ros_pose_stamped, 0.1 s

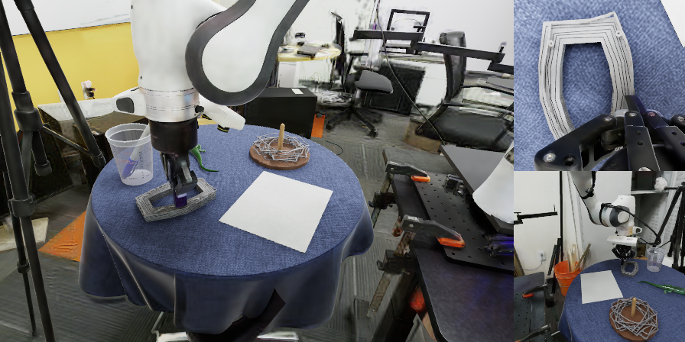R 627 137 34, 0 0 -100, -68 73 1, 2. Camera 413 556 378, 15 -84 -52, -98 -21 6
pose: {position: {x: 0.6268, y: 0.1368, z: 0.0335}, orientation: {x: 0.368, y: -0.930, z: -0.003, w: 0.001}}
gripper: {position: 0.0016}

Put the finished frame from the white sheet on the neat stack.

pose: {position: {x: 0.6284, y: 0.1374, z: 0.0313}, orientation: {x: 0.366, y: -0.930, z: -0.002, w: 0.000}}
gripper: {position: 0.0002}
